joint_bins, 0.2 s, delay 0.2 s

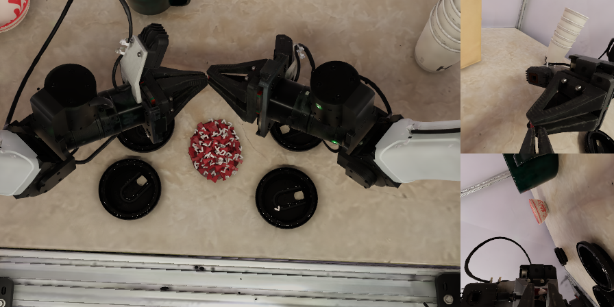R joints 49 113 45 56 -14 108, 297 9 109, 43 88 -20, -41 0 -91, 13. L joints -44 105 36 57 20 -17, 288 37 115, 41 -89 -20, -81 -46 36, 5. Camera 1 6 860, 24 -2 -97, -1 -100 1

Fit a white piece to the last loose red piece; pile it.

128 128 128 127 128 128 27 129 128 128 129 129 130 4
